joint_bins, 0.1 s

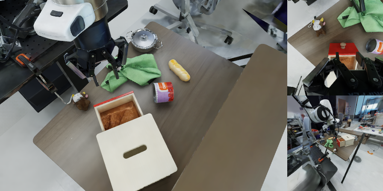R joints 8 23 -9 -132 -10 166 34, 573 -7 153, 19 -9 -98, 40 92 0, 50. Camera 811 -126 554, -30 33 -90, 73 68 1

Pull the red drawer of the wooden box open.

129 128 127 128 127 128 130 142
